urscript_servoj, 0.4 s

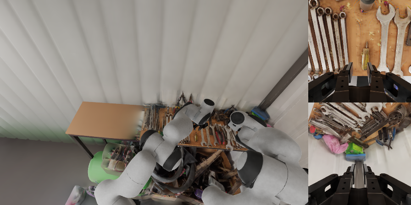R joints -53 4 27 -127 -83 161 -128, 585 -541 292, 49 -58 -65, 77 64 0, 15. L joints -40 48 0 -70 0 118 -84, 575 -238 128, 0 0 -100, -3 -100 0, 28. Camera -63 76 1146, 66 5 -75, 8 -100 1
servoj([-0.9253, 0.0626, 0.4642, -2.2106, -1.4512, 2.8136, -2.2313]) # right
rq_move(210) # right
servoj([-0.6957, 0.8391, -0.0065, -1.2198, 0.0086, 2.0518, -1.4612]) # left
rq_move(172) # left

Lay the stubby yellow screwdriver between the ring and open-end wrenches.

servoj([-0.6939, 0.8307, -0.0081, -1.2337, 0.0052, 2.0644, -1.4506]) # left
